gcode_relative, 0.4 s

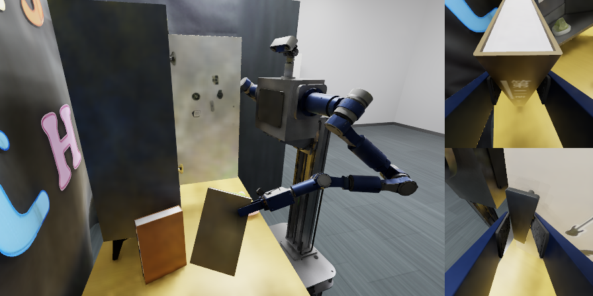R 206 -224 553, -29 78 -55, 94 35 0, 29. L 382 334 291, 90 -25 -35, -39 -81 -43, 36. Camera 673 926 768, -32 -88 -34, -94 34 0

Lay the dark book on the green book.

T1 G91 G1 X-0.4 Y0.5 Z0.2 A0.0 B0.0 C0.0 S23.8
T2 G91 G1 X-64.6 Y-29.3 Z41.0 A17.8 B-10.9 C-23.0 S29.5
